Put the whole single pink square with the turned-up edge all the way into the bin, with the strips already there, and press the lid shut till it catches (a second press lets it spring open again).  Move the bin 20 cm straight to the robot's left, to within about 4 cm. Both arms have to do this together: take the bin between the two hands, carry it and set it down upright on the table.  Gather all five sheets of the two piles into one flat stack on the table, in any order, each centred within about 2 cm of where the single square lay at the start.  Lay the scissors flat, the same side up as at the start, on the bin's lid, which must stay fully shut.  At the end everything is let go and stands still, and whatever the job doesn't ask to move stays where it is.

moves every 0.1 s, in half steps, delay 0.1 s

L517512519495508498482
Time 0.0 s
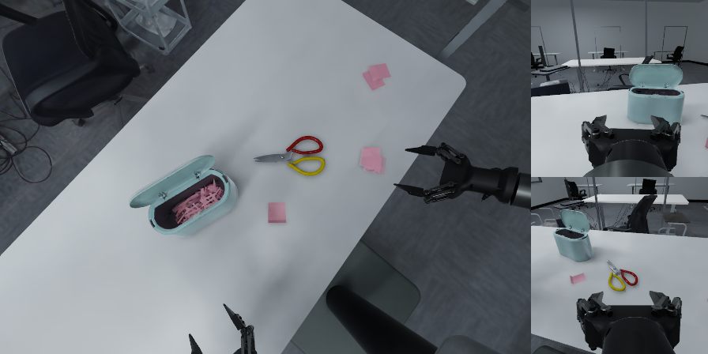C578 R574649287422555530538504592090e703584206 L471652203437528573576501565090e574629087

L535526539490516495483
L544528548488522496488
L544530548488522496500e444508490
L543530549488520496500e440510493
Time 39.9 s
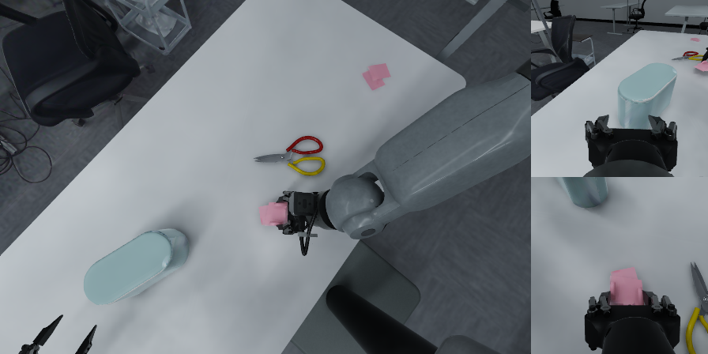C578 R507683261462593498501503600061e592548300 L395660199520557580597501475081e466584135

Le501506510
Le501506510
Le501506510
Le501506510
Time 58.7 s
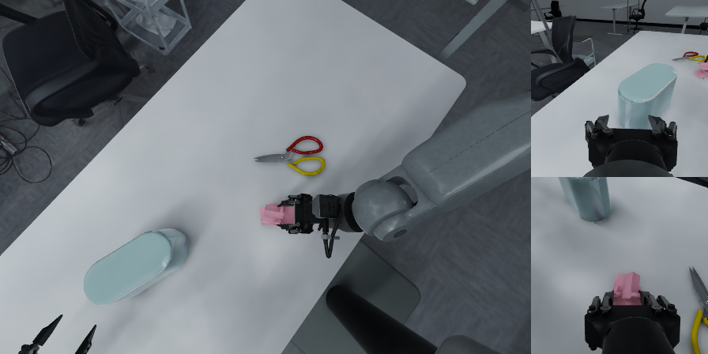C578 R507681259447584497500503600049e615569305 L395660198520557580597501475081e466584135

Le501508510
Le501508510
Le501506510
Le501506510
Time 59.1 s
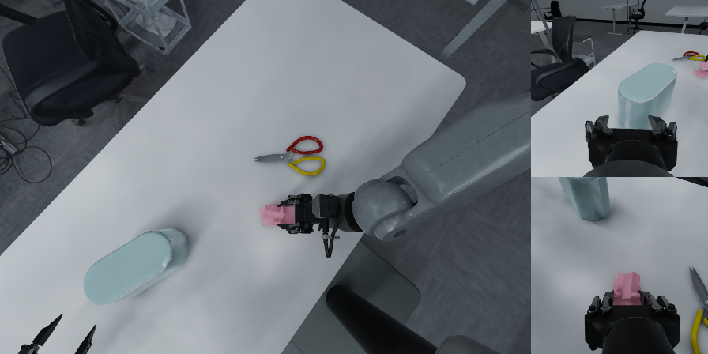C578 R507681259447584497500503600049e615569305 L395660199520557580597501475081e466584135

Le501508510
Le501508510
Le501508510
Le501506510
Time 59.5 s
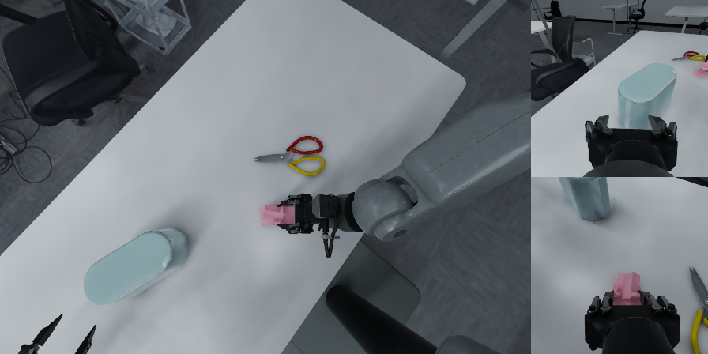C578 R507681259447584497500503600049e615569305 L395660199520557580597501475081e466584135

R500510500 Le501508510
R500518500 Le501508510
R501522497 Le501508510
R501518496 Le501508510
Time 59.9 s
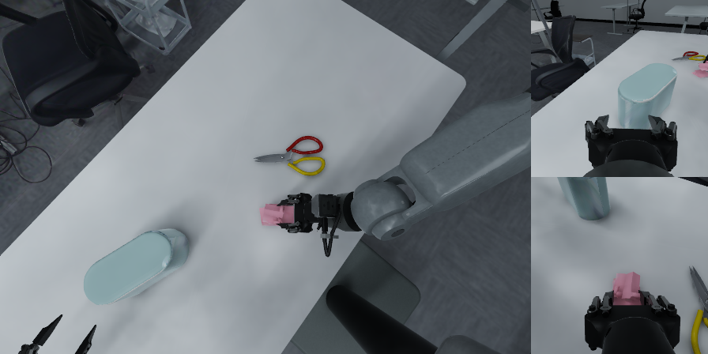C578 R507683260446584498500503600049e614570305 L395660199520557580597501475081e466584135

R501516496 Le501508510
R501514496 Le501508510
R501514497 Le501508510
R499514498 Le501506510
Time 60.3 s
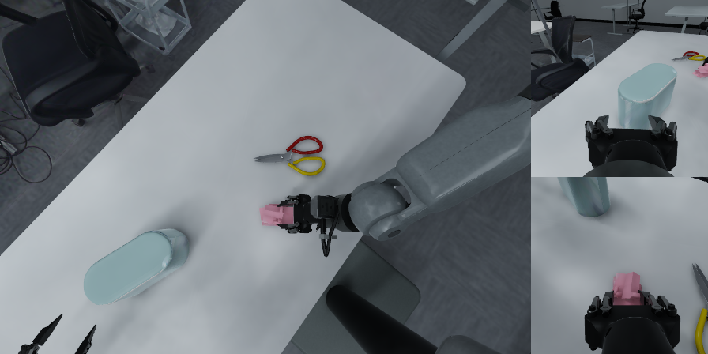C578 R507686260447584497500503600049e613571305 L395660199520557580597501475081e466584135

R499510498 Le501506510
R501504496 Le501506510
Le501508510
Le501508510
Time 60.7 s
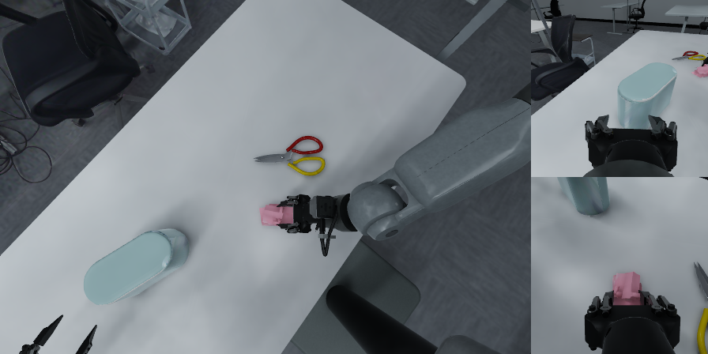C578 R507687260447585497500503600049e613572305 L395660198520557580597501475081e466584135

Le501506510
Le501506510
Le501508510
Le501508510
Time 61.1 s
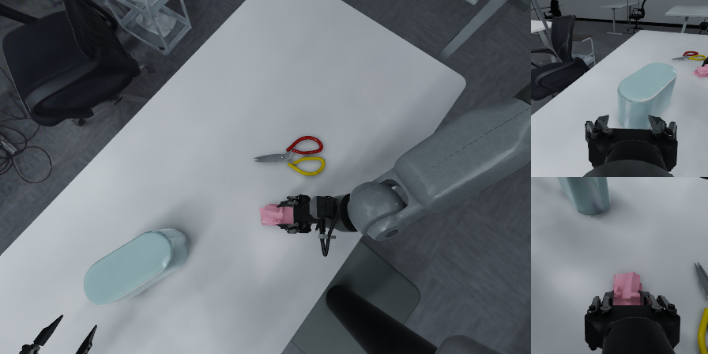C578 R507688260447584497500503600049e613572305 L395660198520557580597501475081e466584135

Le501506510
Le501506510
Le501508510
Le501508510
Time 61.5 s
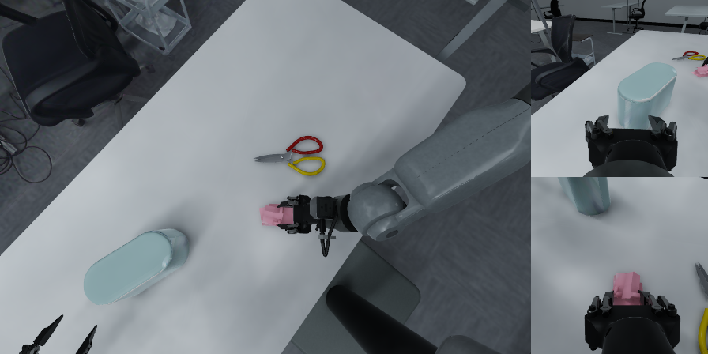C578 R507688259447584497500503600049e613572305 L395660198520557580597501475081e466584135

Le501508510
Le501506510
Le501506510
R500500500500500500522 Le501506510
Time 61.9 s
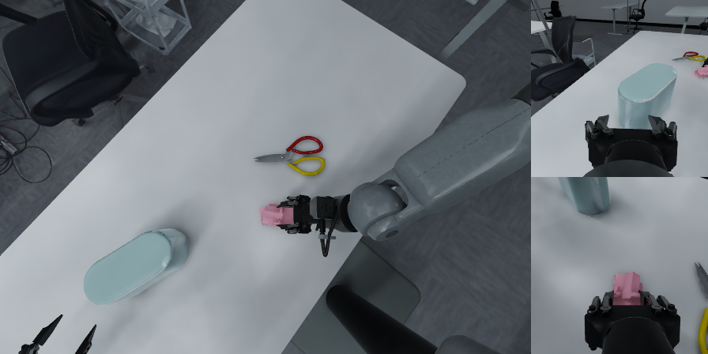C578 R507688259447584497500503600049e613572305 L395660198520557580597501475081e466584135

R500500500500500500522 Le501506510
R500500500500500500517 Le501506510
R500500500500500500505 Le501508510
Le501508510
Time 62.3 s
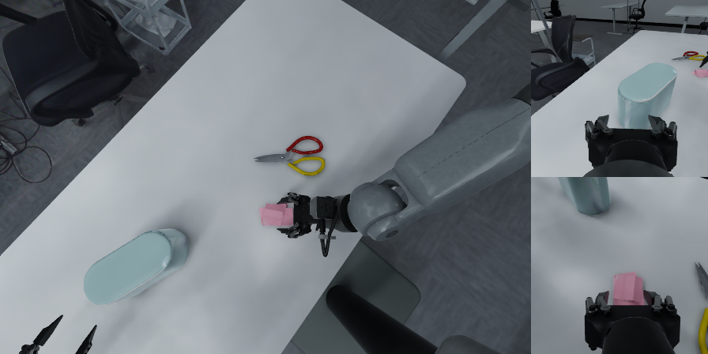C578 R507688259447584497500503600070e613572305 L395660198520557580597501475081e466584135

Le501508510
Le501508510
R500456500 Le501508510
R500410500 Le501506510
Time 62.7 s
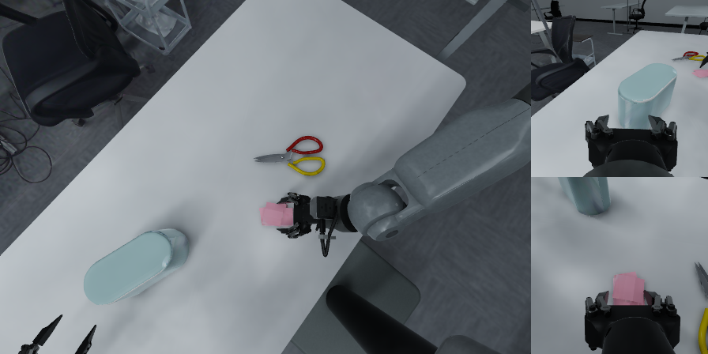C578 R508687259447585497500504600070e613572305 L395660199520557580597501475081e466584135

R491424505 Le501506510
R491466510 Le501508510
R500496506 Le501508510
R501498504 Le501508510
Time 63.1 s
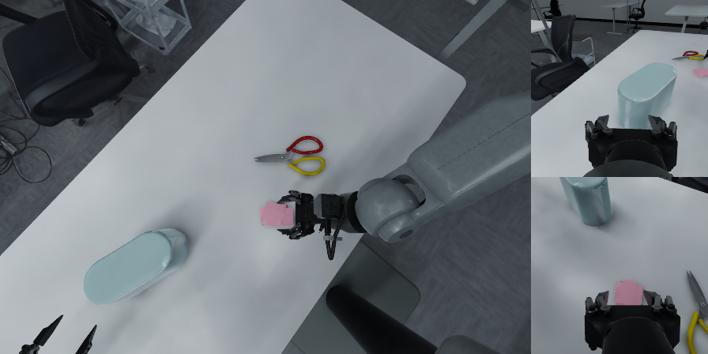C578 R507676259446584497500504600070e616567305 L395660199520557580597501475081e466584135

Le501506510
Le501506510
Le501508510
Le501508510
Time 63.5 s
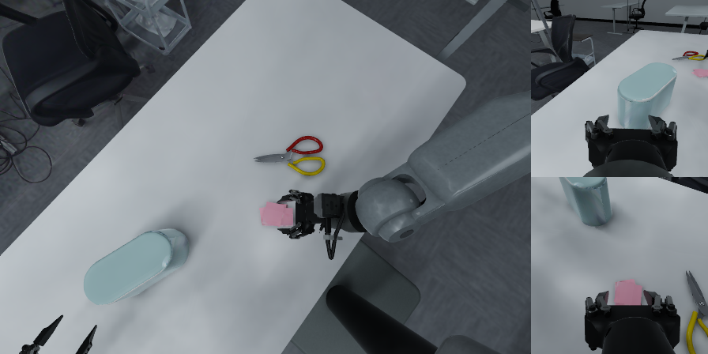C578 R507676259447584497500503600070e616567305 L395660198520557580597501475081e466584135

Le501508510
Le501506510
Le501506510
Le501508510
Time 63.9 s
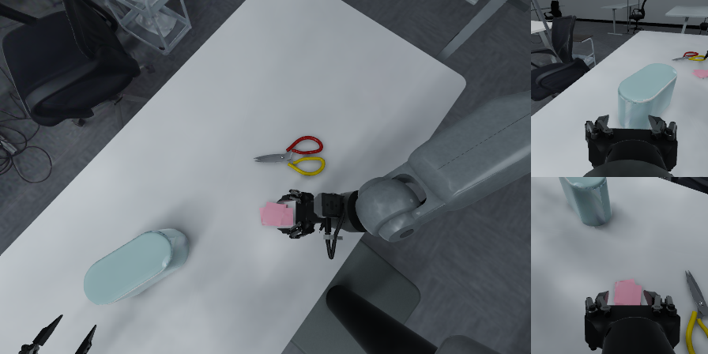C578 R507676259447584497500503600070e616567305 L395660198520557580597501475081e466584135

Le501508510
Le501508510
Le501508510
Le501506510
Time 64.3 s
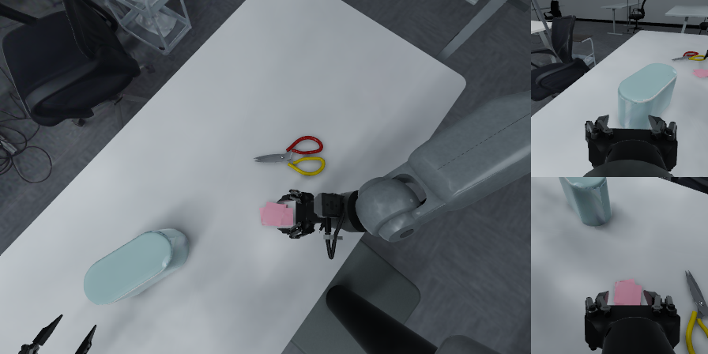C578 R507676259447584497500503600070e617567306 L395660199520557580597501475081e466584135

R500504511501502502500e504498501 Le501508510
R498508541498506507500e517492500 Le501508510
R500514585497512516500e540482501 Le501508510
R508518631499514522500e561476500 Le501508510
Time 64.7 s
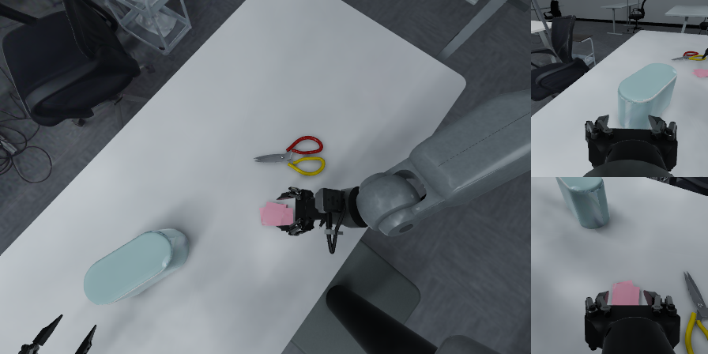C578 R506677263443582497502505600070e619566305 L395660199520557580597501475081e466584135

R529518653500512525500e575474497 Le501508510
R551510662502508529500e586472491 Le501508510
R578508650506500528500e590476485 Le501508510
R601506625507492525500e589482481 Le501508510
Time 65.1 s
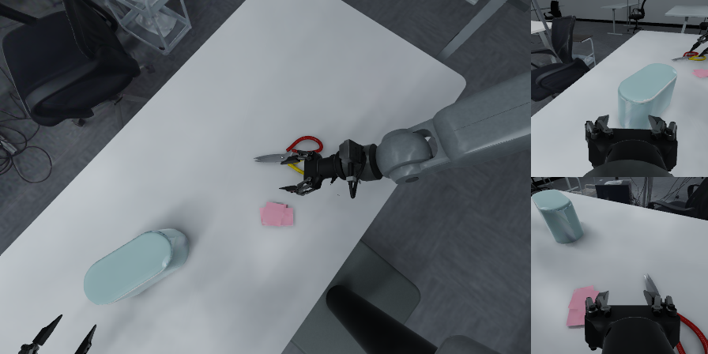C578 R510677289427568498504507600070e633561304 L395660199520557580597501475081e466584135

R615508591505486521500e582488480 Le501508510
R615512561505486515500e571492479 Le501506510
R599512535505488509500e553496481 Le501506510
R565508517503492503500e534498488 Le501506510
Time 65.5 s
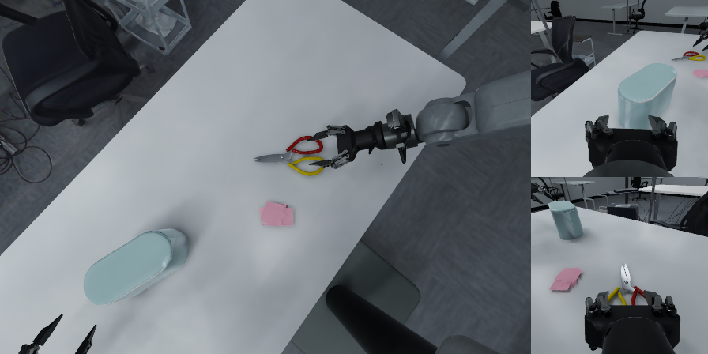C578 R533678304418556490491503600070e648559301 L395660198520557580597501475081e466584135

R529504509e515500495 Le501506510
R504500505 Le501508510
Le501508510
Le501506510
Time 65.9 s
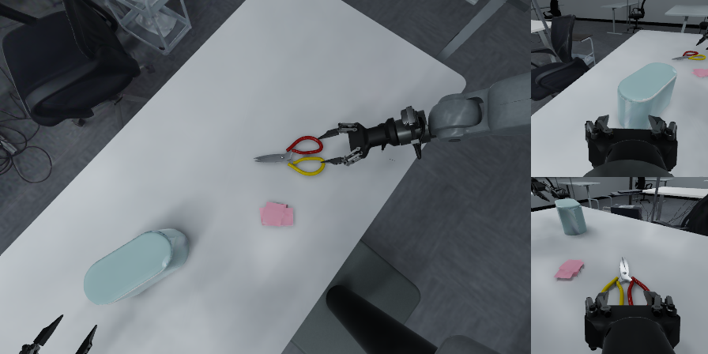C578 R536678305418556490490503599070e651558300 L395660199520557580597501475081e466584135

Le501506510
Le501508510
Le501508510
Le501508510
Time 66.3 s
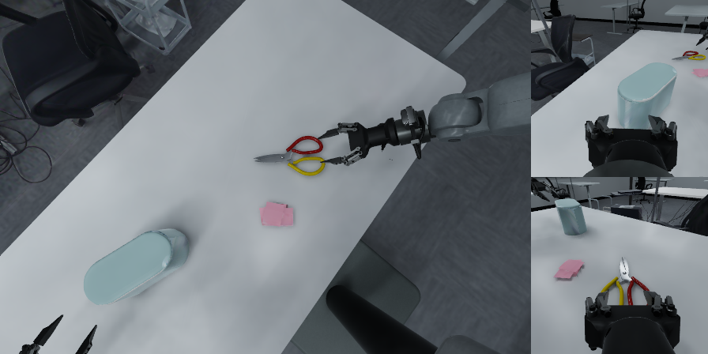C578 R536678305418556490489503599070e651558300 L395660199520557580597501475081e466584135

Le501508510
Le501508510
R478516499500500500483 Le501508510
R459528498500500500483 Le501508510
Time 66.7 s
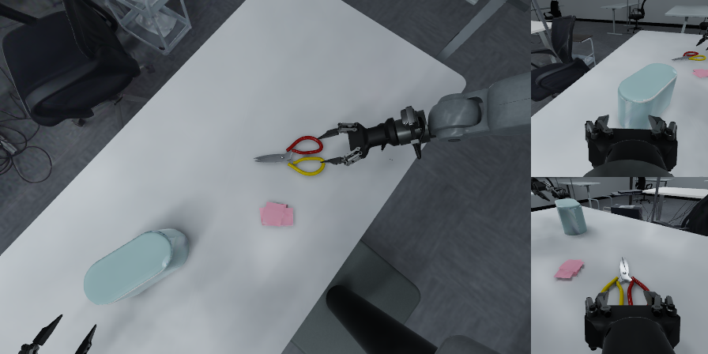C578 R536679305417556490490502599068e649559300 L395660199520557580597501475081e466584135

R464526489500498500488 Le501508510
R471522489 Le501508510
R473522495 Le501506510
R470520494 Le501506510
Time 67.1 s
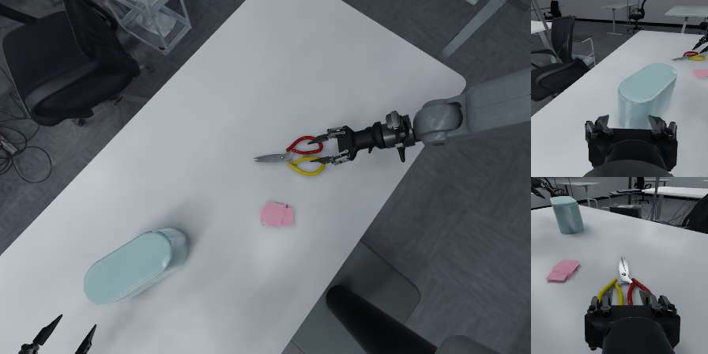C578 R529684305417555490490503599054e640561303 L395660199520557580597501475081e466584135

R475516494 Le501506510
R482512496e490516501 Le501508510
R489512498e498516501 Le501508510
R497514499 Le501506510
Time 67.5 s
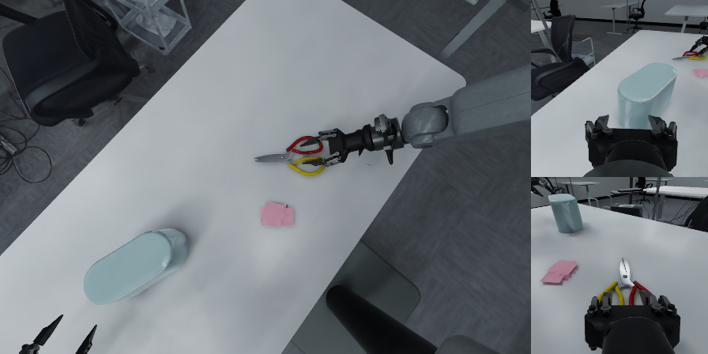C578 R524686304417555490489502599054e635563304 L395660199520557580597501475081e466584135

R503516501 Le501506510
R500512500 Le501508510
R497510499 Le501508510
R499510498 Le501506510
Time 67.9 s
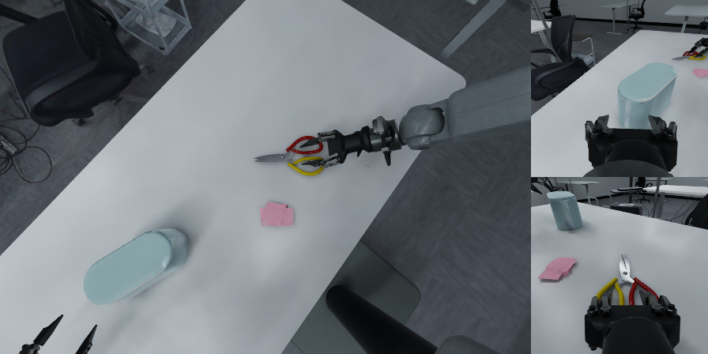C578 R525689304417556490490502599054e634565304 L395660199520557580597501475081e466584135

R500504500e506508498 Le501506510
R498502501e510506499 Le501508510
Le501508510
Le501506510
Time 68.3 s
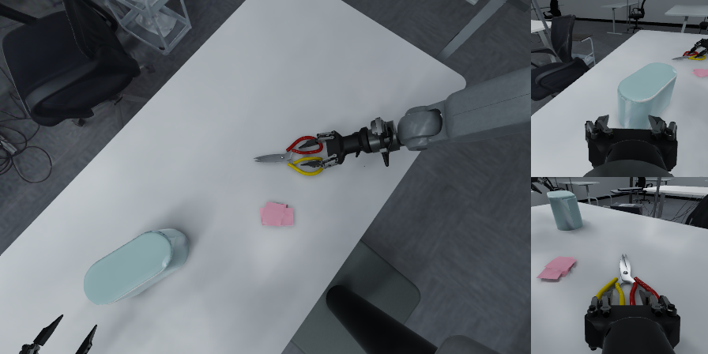C578 R524690304417555490489502599054e634567304 L395660199520557580597501475081e466584135

Le501506510
Le501508510
Le501508510
Le501508510
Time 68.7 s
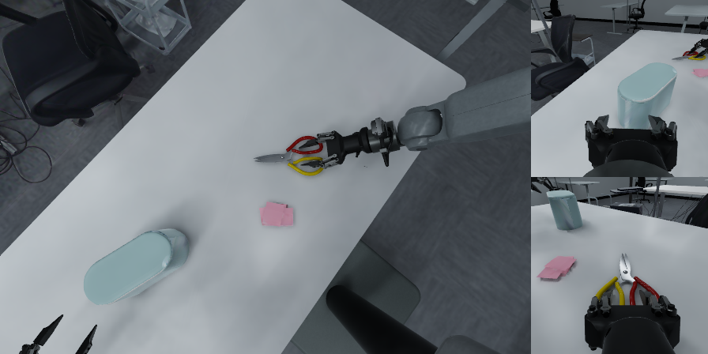C578 R524690304417555490490502599054e634567304 L395660199520557580597501475081e466584135

Le501506510
Le501506510
Le501508510
Le501508510
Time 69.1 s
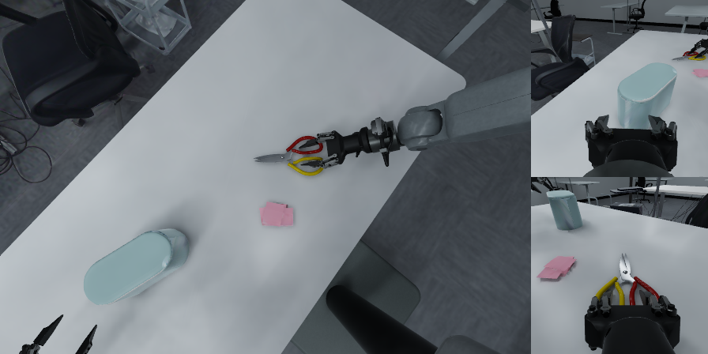C578 R524690304417555490490502599054e634567304 L395660199520557580597501475081e466584135

R500500500500500500460 Le501508510
R500500500500500500460 Le501506510
R500500500500500500460 Le501506510
R500500500500500500471 Le501508510
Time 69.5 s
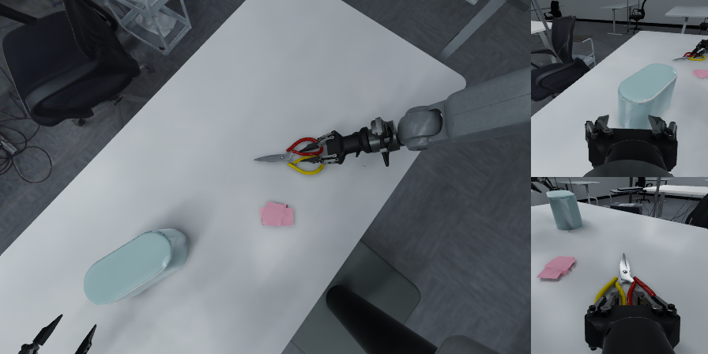C578 R524690304417555490490502599030e634567304 L395660199520557580597501475081e466584135

R500500500500500500471 Le501508510
R500500500500500500471 Le501506510
Le501506510
Le501508510
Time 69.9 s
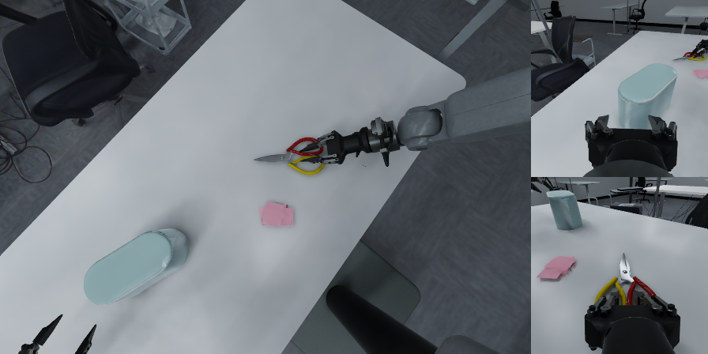C578 R524690304417555490490502599030e635567304 L395660199520557580597501475081e466584135

R500490500 Le501508510
R500480500 Le501506510
R500432500 Le501506510
R496390501 Le501508510
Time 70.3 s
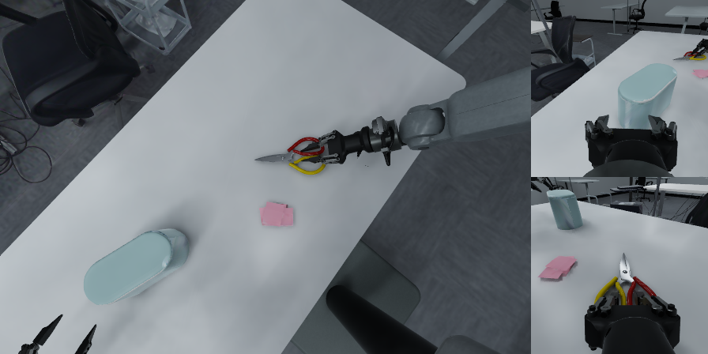C578 R526687303419558489489503599030e640564303 L395660199520557580597501475081e466584135

R490362508 Le501508510
R488358508500502506490 Le501508510
R490408508500502506490 Le501506510
R488454508503502508490 Le501506510
